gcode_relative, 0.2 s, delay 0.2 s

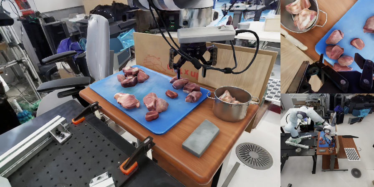R 624 -65 77, -2 0 -100, -71 70 2, 81. Camera 169 -349 358, 52 66 -54, 73 -67 -11

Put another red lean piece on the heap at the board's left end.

G91 G1 X-0.1 Y-0.1 Z-8.8
